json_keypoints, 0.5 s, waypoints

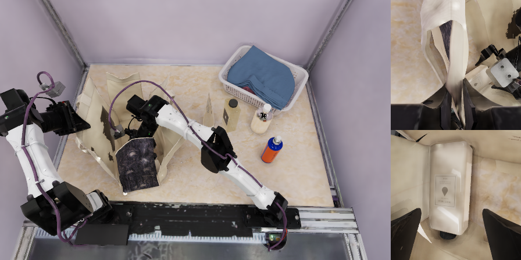R 194 180 103, -54 50 -68, 84 38 -39, 87. L 247 348 256, 64 -37 -68, -7 -90 42, 13. Camera -159 -41 965, 48 2 -88, 2 -100 -1
{"right": {"points": [259.3, 120.3, 184.1, 149.5, 159.9, 123.8, 239.2, 200.4, 82.0]}, "left": {"points": [170.4, 392.6, 337.5, 245.8, 333.6, 263.4, 248.2, 363.0, 249.5]}}

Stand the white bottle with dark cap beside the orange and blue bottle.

{"right": {"points": [226.2, 122.0, 114.1, 114.4, 156.5, 54.4, 202.7, 190.8, 4.7]}, "left": {"points": [170.5, 392.7, 337.5, 246.3, 339.3, 260.7, 247.8, 357.4, 252.2]}}
